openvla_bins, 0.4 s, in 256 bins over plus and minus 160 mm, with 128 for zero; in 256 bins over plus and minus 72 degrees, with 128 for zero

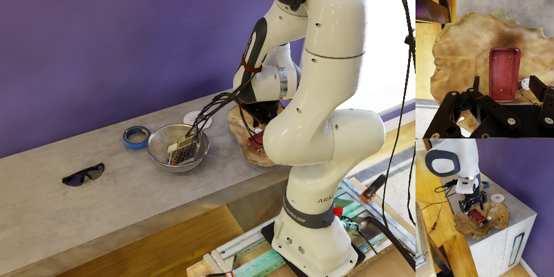R 185 -18 1420, 0 73 69, -57 -56 59, 78. Camera 1032, 0 -73 -68

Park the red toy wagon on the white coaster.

129 134 133 128 128 128 230
